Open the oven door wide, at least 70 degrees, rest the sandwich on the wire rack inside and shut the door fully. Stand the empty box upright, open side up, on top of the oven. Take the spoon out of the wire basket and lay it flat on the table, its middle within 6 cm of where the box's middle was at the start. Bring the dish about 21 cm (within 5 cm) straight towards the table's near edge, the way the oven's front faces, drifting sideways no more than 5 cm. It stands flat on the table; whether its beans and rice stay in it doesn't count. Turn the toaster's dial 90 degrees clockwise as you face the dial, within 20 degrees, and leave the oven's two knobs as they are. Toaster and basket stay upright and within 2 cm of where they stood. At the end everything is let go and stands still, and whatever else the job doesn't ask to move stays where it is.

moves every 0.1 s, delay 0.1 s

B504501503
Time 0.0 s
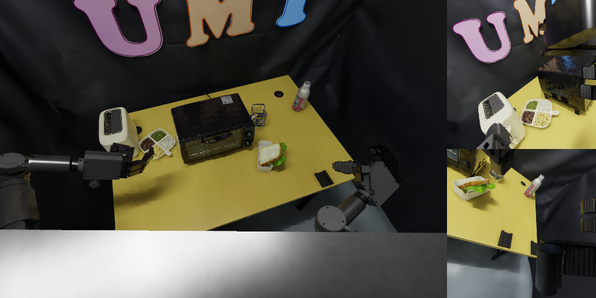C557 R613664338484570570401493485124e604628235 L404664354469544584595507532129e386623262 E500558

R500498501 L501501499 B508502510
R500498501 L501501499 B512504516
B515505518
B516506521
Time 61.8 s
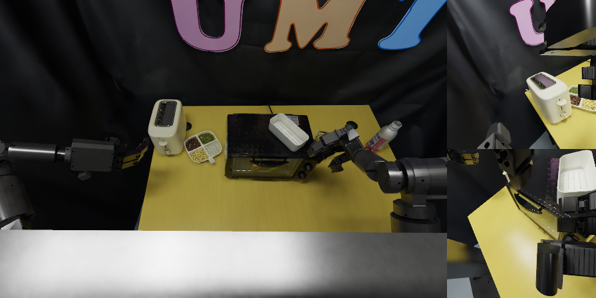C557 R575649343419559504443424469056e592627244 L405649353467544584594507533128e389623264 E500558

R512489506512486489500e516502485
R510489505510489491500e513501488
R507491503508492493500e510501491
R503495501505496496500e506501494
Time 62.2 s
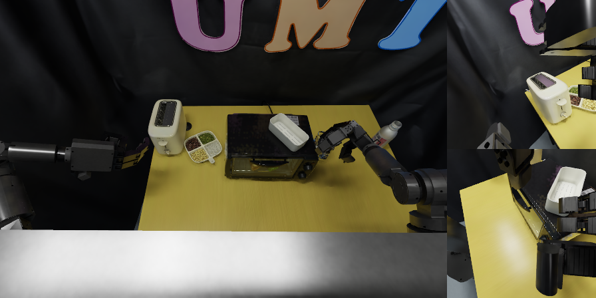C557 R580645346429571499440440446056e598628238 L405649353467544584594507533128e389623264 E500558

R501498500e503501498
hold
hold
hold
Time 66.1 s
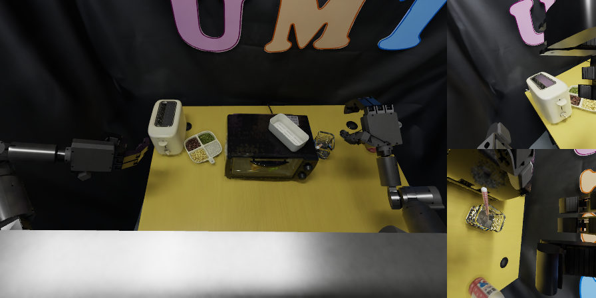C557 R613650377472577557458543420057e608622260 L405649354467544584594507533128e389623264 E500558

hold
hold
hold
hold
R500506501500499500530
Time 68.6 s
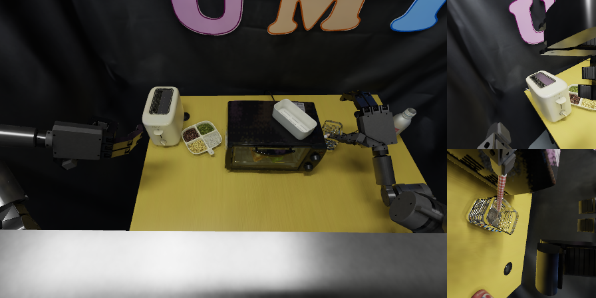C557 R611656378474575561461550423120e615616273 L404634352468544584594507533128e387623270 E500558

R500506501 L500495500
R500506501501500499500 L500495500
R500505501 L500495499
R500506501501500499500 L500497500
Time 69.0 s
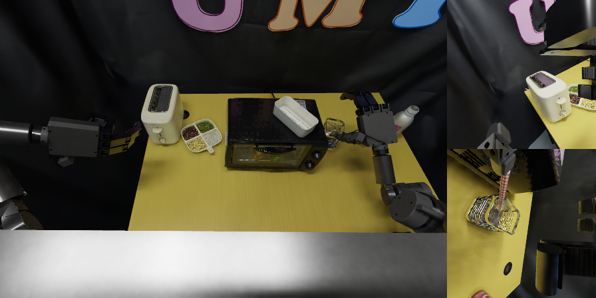C559 R611657372476574562461552424120e615618268 L404633347468544584594507532128e386624267 E500558

R500505501 L500496500
R500505500 L500498500
R500504500501500499500 L500497500
R500504501 L500497500
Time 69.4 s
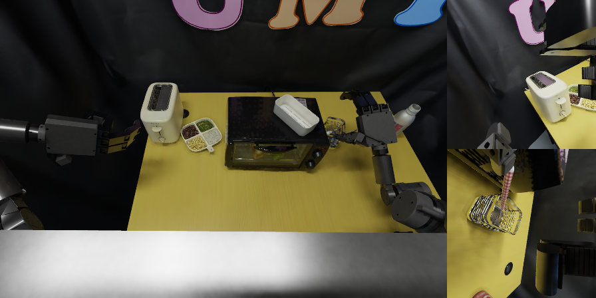C559 R611657372477574563462553424120e616617268 L404630347468544584594507532128e386623268 E500558

R500504501
R500503501
R500503500
R500504500501500499500
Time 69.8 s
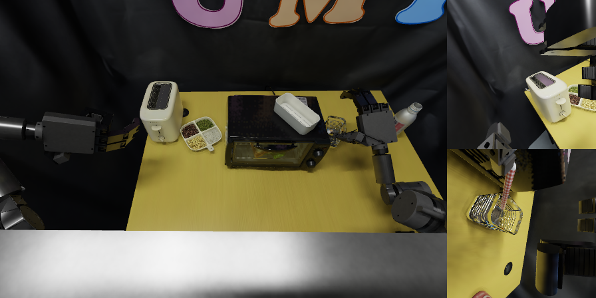C558 R613652375478574564462553424120e618613271 L406624350469544584595507532128e388618273 E500558

R500503501
R500504500
R501503500
R501503501
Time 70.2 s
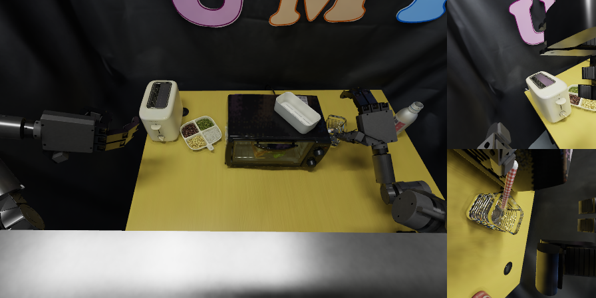C558 R611650377478574564463554425120e617612273 L405622350468544584594507533128e387617273 E500558

R500503501501500500500
R500503500
R500504500
R500502500
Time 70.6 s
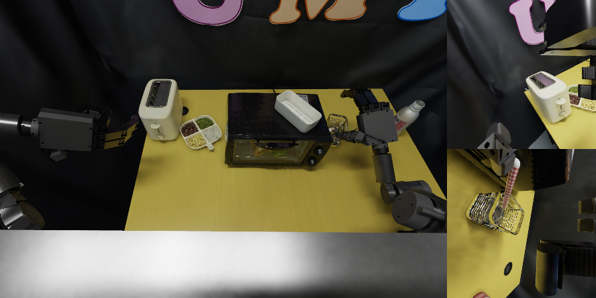C558 R611650377478573564463555425120e618611273 L405620350468544584594507533128e387616274 E500558

hold
hold
hold
hold
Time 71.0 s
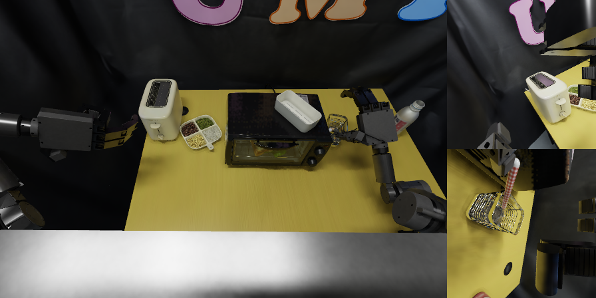C558 R611650377478573564463555425120e618612273 L405619350468544584594507533128e387616274 E500558

hold
R499506503
R497510506
R497510507
R498510507
R497512507 L500498500
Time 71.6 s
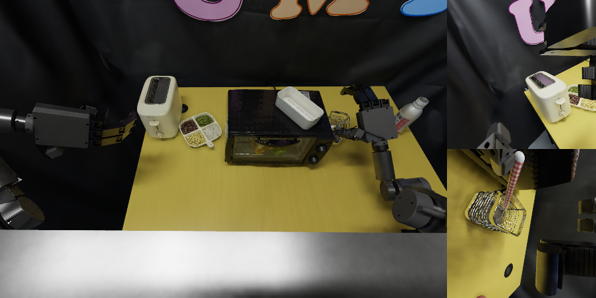C558 R615646377478573565463555425120e622609272 L409614347468545584594506533128e391613274 E500558

R497510505 L500497500
R497509505 L500496500
R498508506 L499494499
R498508505 L499496500
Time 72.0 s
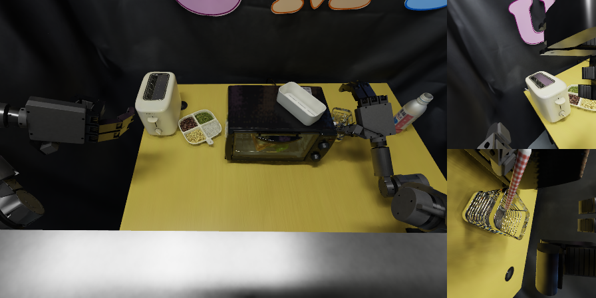C558 R612648382478573565463555425120e619611276 L407612353469545584595506532128e388614282 E500558

R500502505 L500496500
R502497506 L500495499
R503495505 L500495499
R504496504499500501500 L500496500
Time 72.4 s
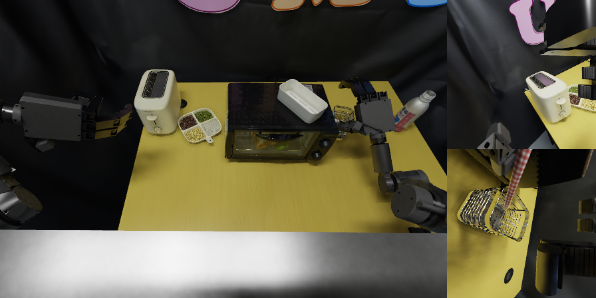C558 R613649385478573565463555425120e621613278 L408612351468544584594506533128e389615281 E500558

R503496503498500501489 L500498500
R502496502498500501489
R501495502499500501484 L500498500
R500496502499500501485
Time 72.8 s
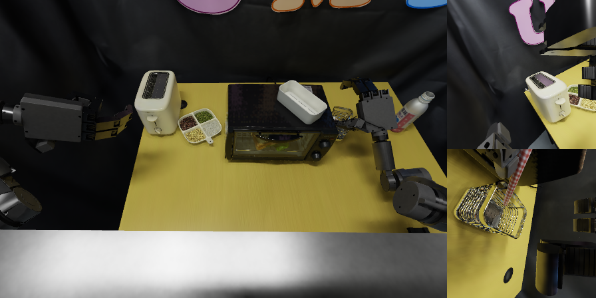C558 R614648386477574563462553424100e621612279 L408612351468544584594506533128e389615281 E500558

R499497501499500501484
R499497500499500501482e495503491
R499499501499500501482e491512484
R498502500499500500480
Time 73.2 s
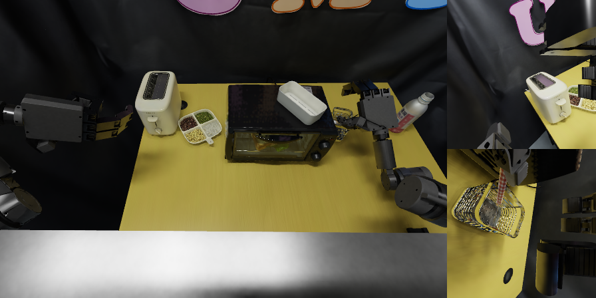C558 R614645387476574563461552424059e620608280 L407610352469544584595506532128e387613282 E500558

R498502501499500500505
R499501501500500501482
R499502501500500501481
R499503501499500500505
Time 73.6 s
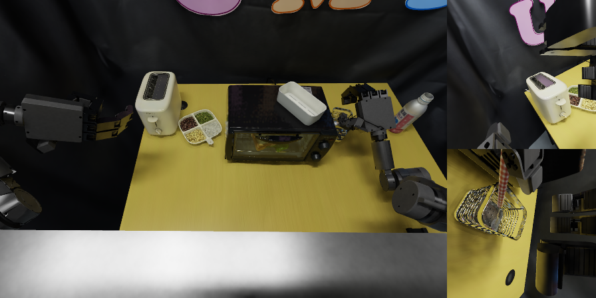C558 R613647387476575562461550423028e619609278 L407610352469544584595506532128e387613282 E500558

R499503501
hold
R500502500500500501483
R499502501500500501483
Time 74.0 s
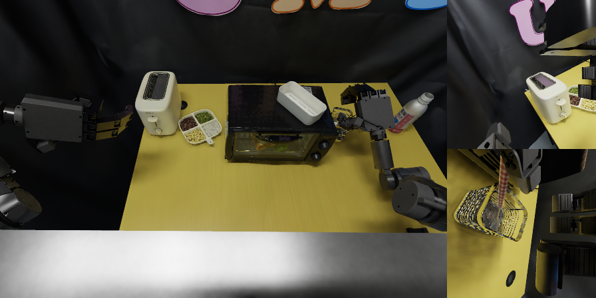C558 R613647387475575561461550423020e619609278 L407610353469544584595506532128e387613282 E500558

R499503501
R500503501
R500504501
R499503501
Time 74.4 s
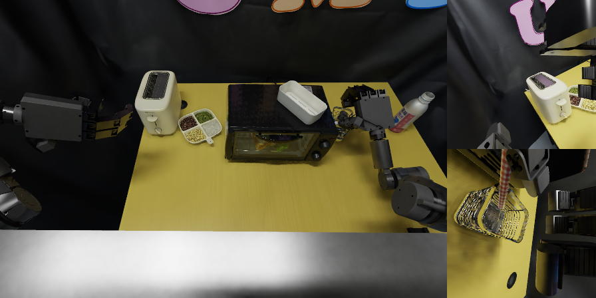C558 R613650388474575561461549422011e621612279 L408612351468544584594506533128e389616281 E500558

R499503501
R500502501
hold
R500502500500500500487
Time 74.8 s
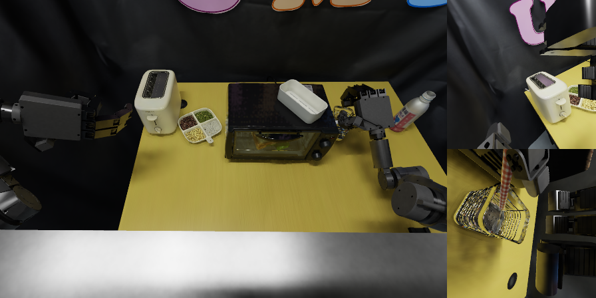C558 R613650388474575561461549422011e621612279 L408611351468544584594506533128e389615282 E500558

R500501500500500500487
hold
hold
hold
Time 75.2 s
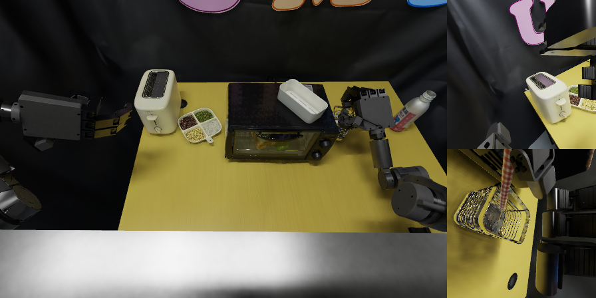C558 R613650388474575561461549422000e621612279 L408611351468544584594506533128e389615282 E500558

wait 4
R503498496500499499516
R506495491501498497516
R507493490501498497509
R506493490501498497518
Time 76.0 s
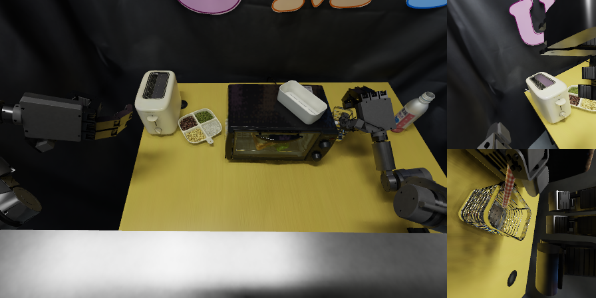C558 R614650386475576561463550422013e622612278 L408612351468544584594506533128e389615281 E500558

R507493490501498496518
R507493491500498496507
R501497491501497495509 L500502500
R496500491501496495508 L500503499
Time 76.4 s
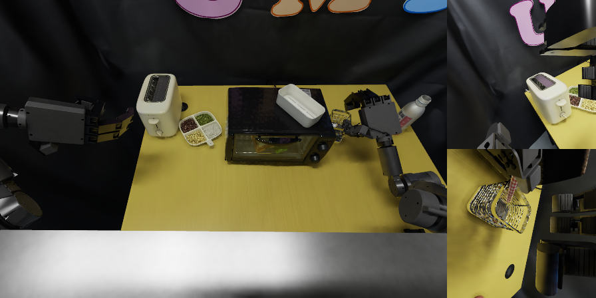C558 R616650380478576561468553422032e623611275 L407613351469544584595506532128e387615280 E500558

R495502491501497495500 L500504500
R497501494501498496500 L500503500
R496501496500498496500e500496502 L500502500
R494502496501498496500e501494505
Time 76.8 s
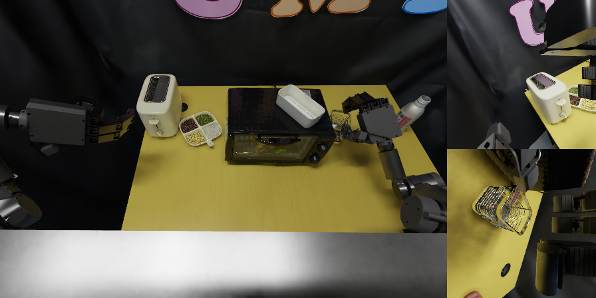C558 R615651377481577561476557421036e624612273 L407614351469544584595506532128e387615279 E500558

R492502496501498497500e506495503
R494501497500498498500e506500496
R496501498500498497500e506502494
R496501497500498497500e506503493
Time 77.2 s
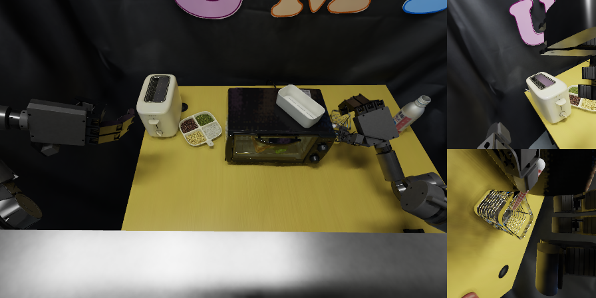C558 R611652376482577561481558421036e623610275 L407614351469544584595506532128e387615279 E500558

R498501497
R497501498501499499500
R497501498501499498500
R498501499
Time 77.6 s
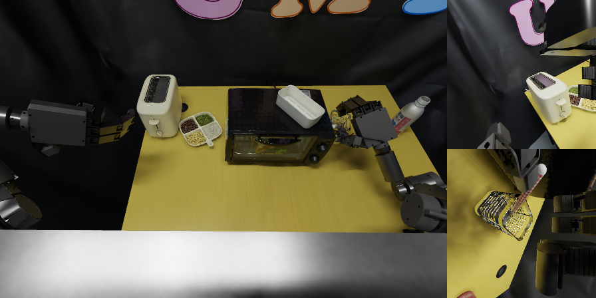C558 R610653375483577561484559421036e624611273 L407615351469544584595506532128e387616279 E500558

R498501499500499499500
R498501499
R498500499501499499500
R498500498501499498500
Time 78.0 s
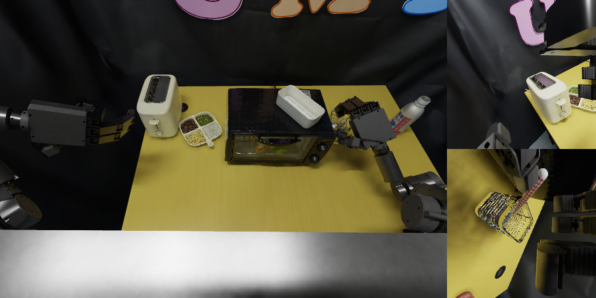C558 R609654375484577561486560421036e624611273 L407615351469544584595506532128e387616279 E500558

R498501499
R498501499
R499500499500499499500
R499500499
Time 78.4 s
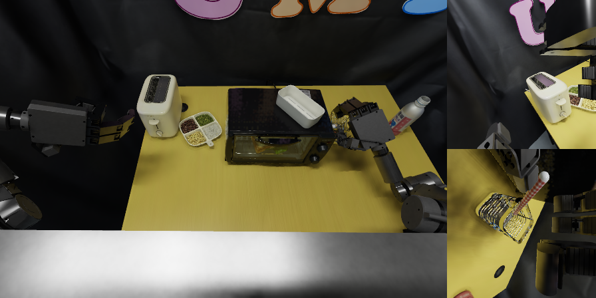C558 R609654374485577562487560421036e624611273 L407615351469544584595506532128e387616279 E500558

R498500499501499499500
R498500499
R498501499500499499500
R498501499
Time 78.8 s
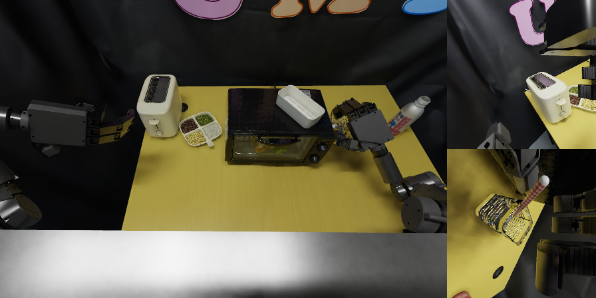C558 R608654373485577562489561421036e625612273 L407615351469544584595506532128e387616279 E500558

hold
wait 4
R499503502501500499500
R499505504
R499507504501499499500
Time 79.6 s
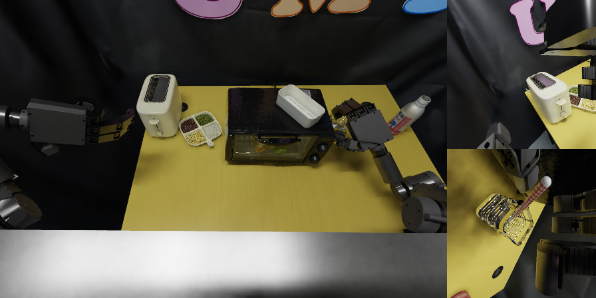C558 R608655374486577562490561422036e625612273 L407615351468544584594506532128e387616279 E500558

R500506504
R499506504
R499506503501500499500 L500497500
R499505503 L500497500
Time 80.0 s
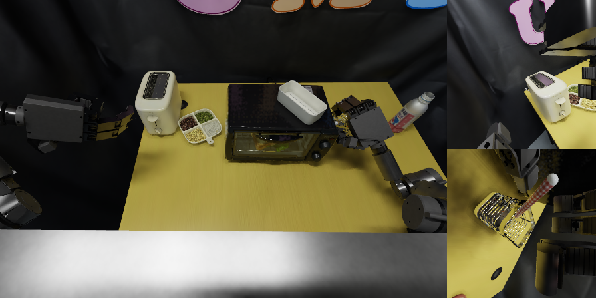C558 R608655376486577563492562422036e627613276 L408614351468544584594506533128e389616281 E500558

R500505503 L500497500
R500504503 L500496500
R500505502
R500504502501499500500 L500498499
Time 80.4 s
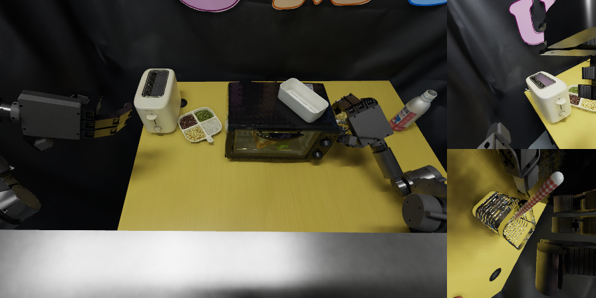C558 R605649379486576563493563423036e624608278 L406606352468544584594506533128e386610283 E500558

R499504502
R499503502
R500502501 L500497500
R500503501 L500497500
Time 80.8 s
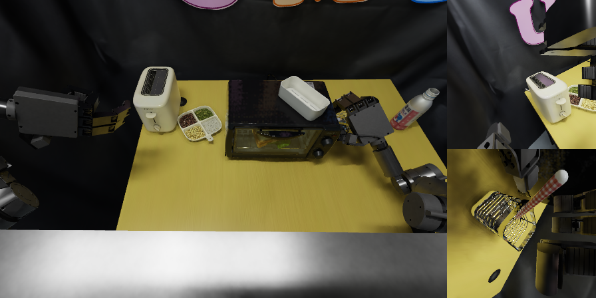C558 R607648378486576564493563423036e626607277 L408604352468544584594506532128e387609284 E500558

R500503502501500499500
R500503502
R500502501
R500503501
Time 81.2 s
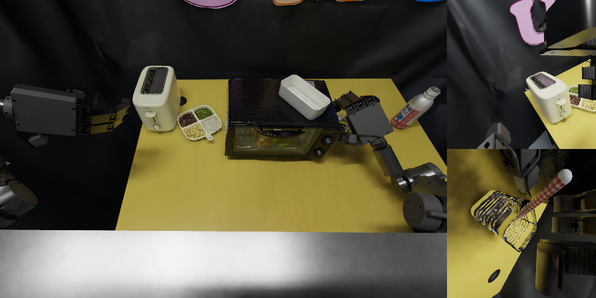C558 R607648378487576564494564423036e626607277 L408602352468544584594506532128e387608285 E500558

R500503502
R500503502
R500502501
R500503501501499500500
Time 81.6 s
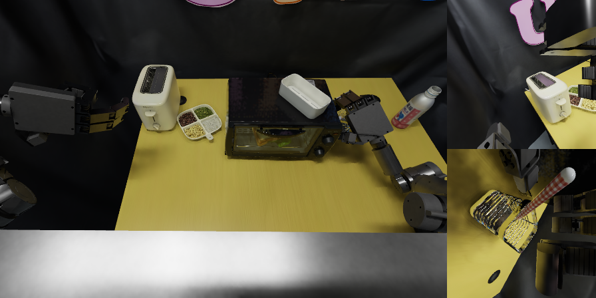C558 R607647379487576564494564423036e626607277 L408601352468544584594506532128e386608286 E500558

R500503502
R500502501500500500461
R500501500500500500461
hold
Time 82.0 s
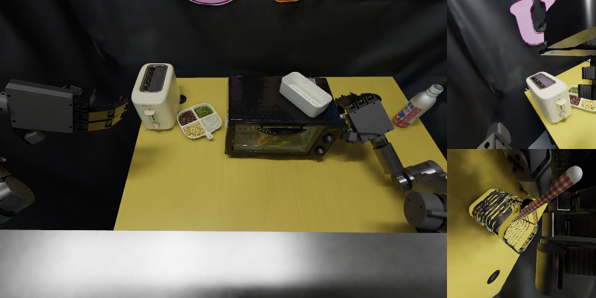C558 R603647379487575565494564424001e622607277 L403600351468544584594506533128e381608286 E500558

hold
hold
hold
hold
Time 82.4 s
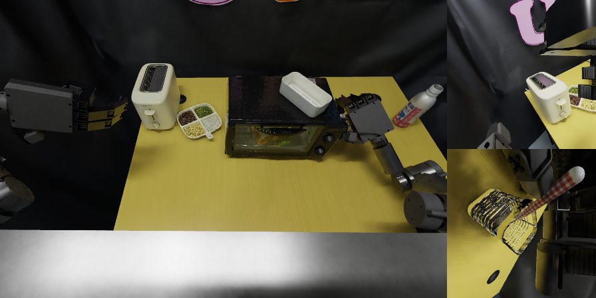C558 R603647379487575565494564424000e622607277 L403600351468544584594506532128e381607286 E500558

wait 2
R502496503498500502500
R505491505496500504500
R506488506495500504500
R506487506495500505500
R506487506495500505500
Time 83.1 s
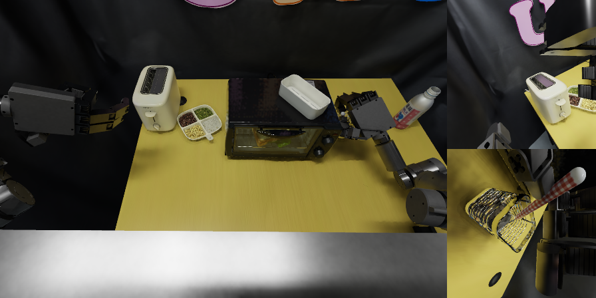C558 R609645381483578560491559420000e627604280 L408601352469544584595506532128e386608285 E500558

R506488506495500504500 L500503500
R505486507495500504500e501493491 L500504500
R505487507495500505500e499505477 L500503500e501492486
R510491506494501503500e504500482
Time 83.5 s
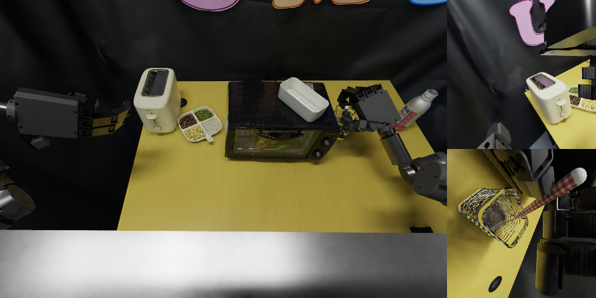C558 R609643386476581554488553416000e627598286 L405604352468544584594506533128e384609283 E500558

R505489504495501505500 L500502500
R503492503497501502500 L500504500
R502491502498500502500 L500505500
R503488503497500502500 L499505500
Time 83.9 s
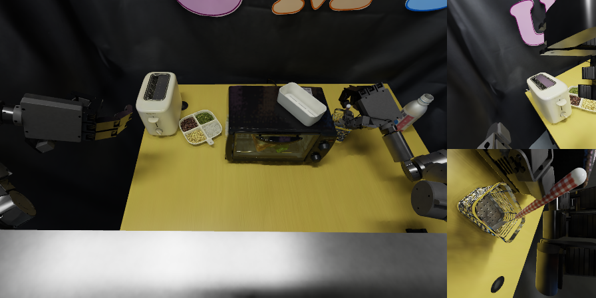C558 R612646386472582549484547413000e628602281 L407610352469544584595507532128e385613281 E500558

R502488502498500502500 L500504500
R501488501 L500504500
R501486501499500501500e499489496 L500504500
R500483502e497500482 L500504500e501489486
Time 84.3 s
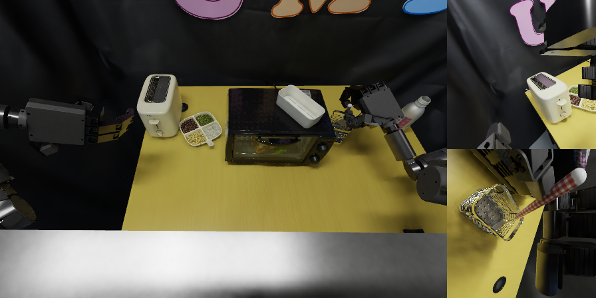C558 R613645386470583547483544412000e629599284 L406614351468544584595507532128e385615277 E500558

R503488500e502497484
R499486499498501501500 L500502499
R500486500 L500504500
R500484500 L500506500
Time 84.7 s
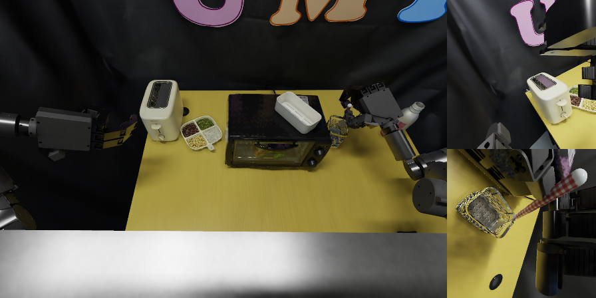C558 R611645386469584546483542411000e627600281 L404619350468544584594507532128e383616272 E500558

R500485500 L500507499
R500483500e499496488 L500508500
R499483500e496509473 L500506500e502485484
R502488500499500499500e497510474 L499503499e502483486
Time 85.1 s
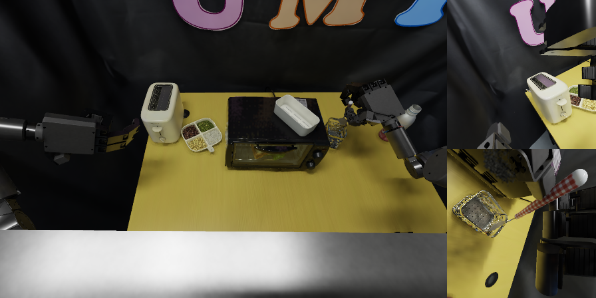C559 R610647382469583546482542411000e626599282 L404628347468544584595507532128e382622267 E500558

R501488499e505501482 L499503500
R499485499e509492490 L500505500
R499486499 L500507499
R500486500 L500508499
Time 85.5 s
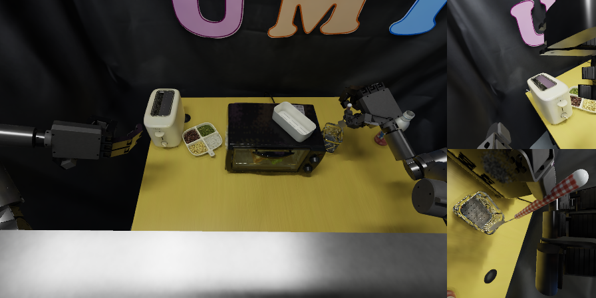C558 R611647387468584544483541410000e627603281 L405632350468544584594507533128e384620266 E500558

R500485500 L500508500
R500484500 L500507500
R500484500499500501500 L500506499
R500485500 L500506499
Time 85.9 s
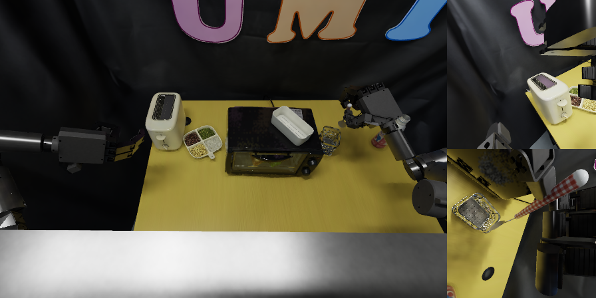C558 R612647388468584544483541410000e629603282 L406638352468544584594507533128e386622265 E500558

R500485500 L500506500
R500485500 L500507500
R500491500 L500507499
R500497500 L500506499
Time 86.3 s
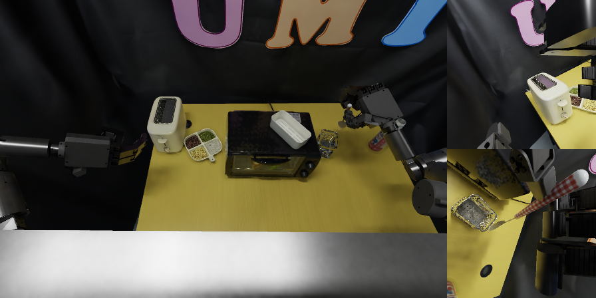C558 R612648388468584544483541410000e629604282 L406645351467544584594507533128e387624262 E500558

L500507500
L500506500
L500504500
hold
